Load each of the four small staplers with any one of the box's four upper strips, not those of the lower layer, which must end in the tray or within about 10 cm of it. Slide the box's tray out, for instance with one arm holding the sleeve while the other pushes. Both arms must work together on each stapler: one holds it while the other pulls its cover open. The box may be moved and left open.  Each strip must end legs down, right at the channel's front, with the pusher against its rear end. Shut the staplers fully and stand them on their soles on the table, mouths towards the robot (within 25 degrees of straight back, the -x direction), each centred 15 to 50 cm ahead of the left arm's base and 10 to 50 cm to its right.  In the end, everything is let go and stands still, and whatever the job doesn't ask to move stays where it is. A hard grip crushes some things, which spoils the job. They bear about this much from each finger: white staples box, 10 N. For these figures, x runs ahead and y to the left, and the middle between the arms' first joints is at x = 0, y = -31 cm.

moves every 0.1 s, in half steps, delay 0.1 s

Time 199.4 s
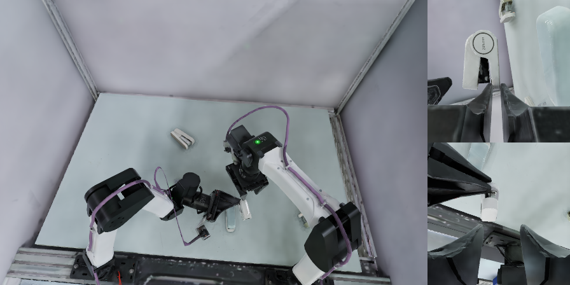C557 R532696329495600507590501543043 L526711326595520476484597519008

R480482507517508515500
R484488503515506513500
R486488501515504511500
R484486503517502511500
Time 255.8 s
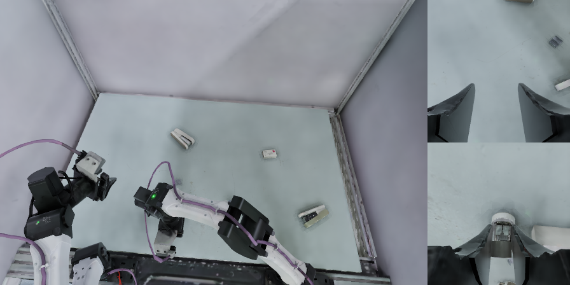C557 R473731320508599494401508506028 L422682341538541583587515453049

R492494502
R490494505502500506500
R490494505502500506500
R490494505502500506500
R496486504500502502500
R502476502500502500500
R506460500
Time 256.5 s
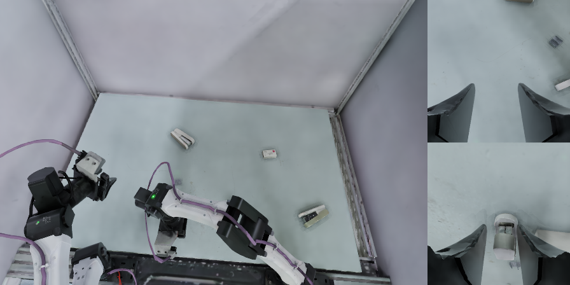C557 R473731320509599493401509506036 L422682341538541583587515453049

R512446499500500496500
R512432499
R510418499
R508418500
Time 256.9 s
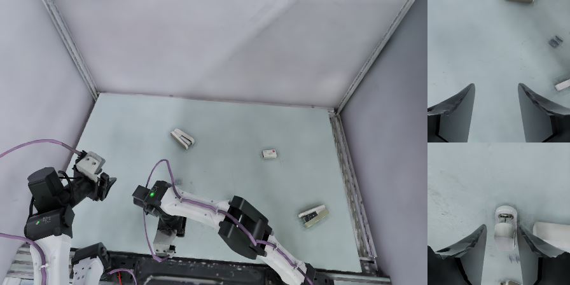C557 R473726320509599493401510506036 L422682341538541583587515453049

R508424500500502500500
R506436502502502502500
R502448504502502504500
R504460502
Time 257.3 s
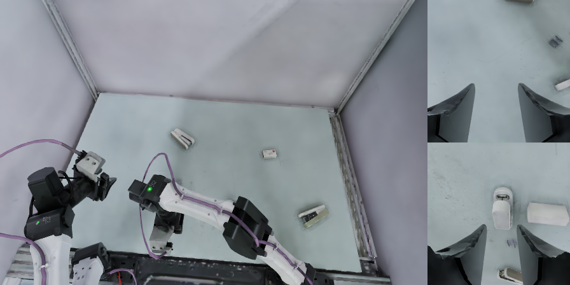C557 R472719320508599493401509506036 L422682341538541583587515453049

R504466504
R504470502
R506474502
R506474502
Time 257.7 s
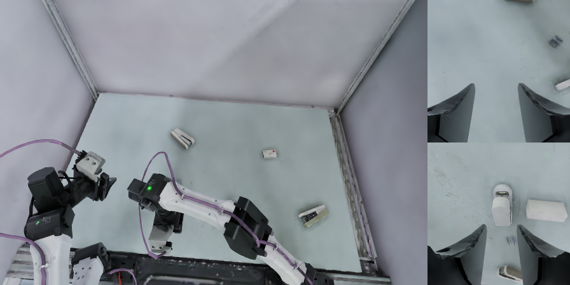C557 R471718320508599493401508506036 L422682341538541583587515453049

R504474502
R504474502
R502476500
R502484502
